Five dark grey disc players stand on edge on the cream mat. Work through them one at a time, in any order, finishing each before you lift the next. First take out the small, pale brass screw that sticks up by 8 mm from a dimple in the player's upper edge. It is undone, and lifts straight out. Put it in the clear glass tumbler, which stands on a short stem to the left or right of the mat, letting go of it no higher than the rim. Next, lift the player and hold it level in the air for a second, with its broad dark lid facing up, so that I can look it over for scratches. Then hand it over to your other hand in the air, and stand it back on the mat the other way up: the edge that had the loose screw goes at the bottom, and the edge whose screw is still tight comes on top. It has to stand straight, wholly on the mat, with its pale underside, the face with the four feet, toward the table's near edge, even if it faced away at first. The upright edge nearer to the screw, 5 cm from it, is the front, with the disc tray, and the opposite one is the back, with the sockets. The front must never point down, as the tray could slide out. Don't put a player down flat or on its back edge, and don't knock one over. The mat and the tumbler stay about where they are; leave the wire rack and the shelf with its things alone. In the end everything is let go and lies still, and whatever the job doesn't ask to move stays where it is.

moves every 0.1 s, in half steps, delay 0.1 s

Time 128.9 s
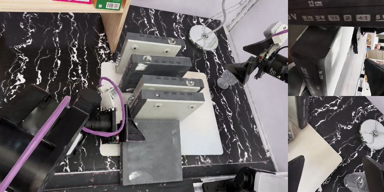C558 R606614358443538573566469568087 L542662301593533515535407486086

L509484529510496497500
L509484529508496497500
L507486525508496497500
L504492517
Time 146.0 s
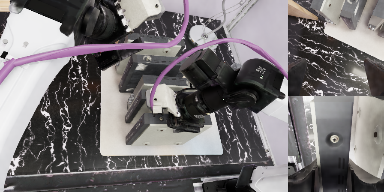C558 R559633303465593499491497600032 L511603339556566551550522416086

R504536502501502492490
R504530502501502492490
R504530502501502490490
R504526502501502490514
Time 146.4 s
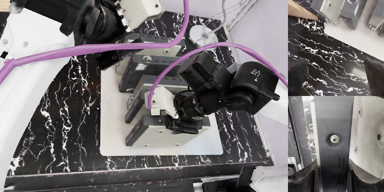C558 R559635303465594499491498600032 L511603339556566551550522416086

R504526502501502490513
R507524495495502489512
R512524485491500487500
R512490483488500497500
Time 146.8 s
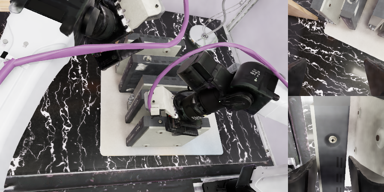C558 R559635304465594499491497600044 L511603339556566551550522416086

R512454481487500505500
R510416483488502515500
R512390485492502521500
R519400514500522520500
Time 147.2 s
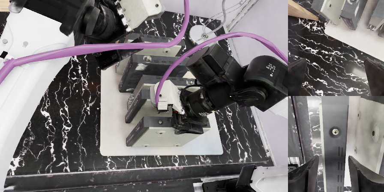C558 R558626303458591498491498600044 L511603339556565551550522417086

R524424541504542515500
R537464581503578506500
R548490612502606504500
R555504639503626506500
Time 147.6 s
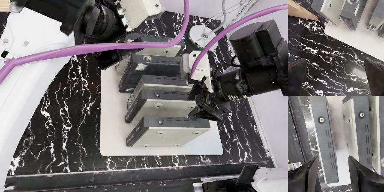C558 R561611309446584512512494599044 L511603339556565551550522416086

R558506653505634511500
R551522636503616508478
R543540619497598506478
R525562581490566499485
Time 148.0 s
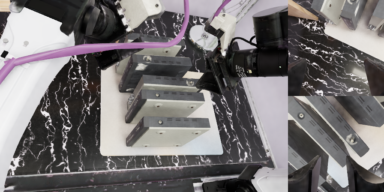C558 R569607329456579543565494576030 L511603339556565551550522416086

R510576555487540491500
R502574534487522489500
R502560522489514489500
R504546519493512489500
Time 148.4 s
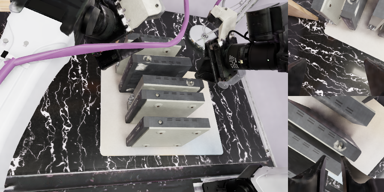C558 R570611335463580547577498563022 L511603339556565551550522416086

R506540517495510489500
R506540517495508489500
R506540517495508489500
R505538513495508489500
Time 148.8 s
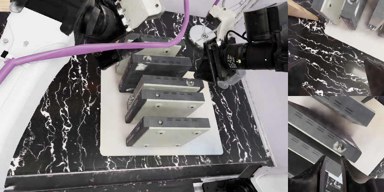C558 R570612336464580547578498562022 L511603339556565551550522416086

R505528509497506494500
R504512504
hold
R500494500
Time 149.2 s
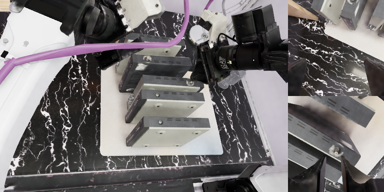C558 R570617337469583547580496560022 L511603339556565551550522416086

R502494498
R502496496
R502496496
R500496496
R500496496
R500494498
R500496498
R500496498
hold
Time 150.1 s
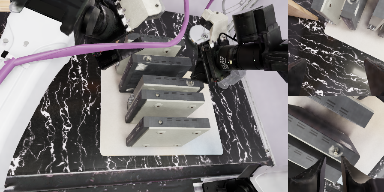C558 R570617338469582547580496560022 L511603339556565551550522416086

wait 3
R504518498494500495500
R508536499491500491500
R508546499487500489500
R506552499485500488500
R504552498485500488500
